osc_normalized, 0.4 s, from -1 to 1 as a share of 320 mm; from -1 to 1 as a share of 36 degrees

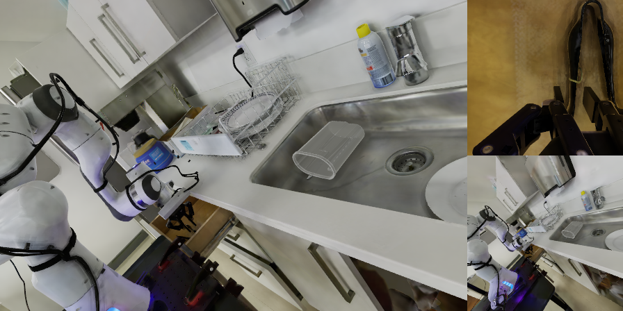R 299 377 -129, 1 -1 -100, -100 1 -1, 29. Camera 164 -696 443, 38 84 -38, 63 -54 -55

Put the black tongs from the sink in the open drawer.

[-0.001, 0.002, 0.291, 0.000, 0.000, 0.000, 0.35]
